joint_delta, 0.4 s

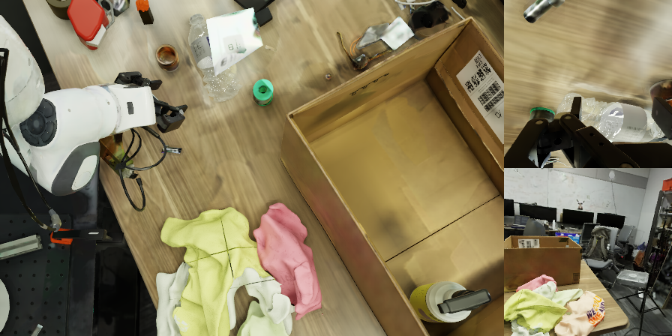R joints 65 42 -10 -147 4 225 10, 336 413 64, 44 43 -79, -70 71 0, 68. Camera 494 0 1089, 0 25 -97, 100 -1 0

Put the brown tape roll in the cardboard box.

R602429470593617181515511
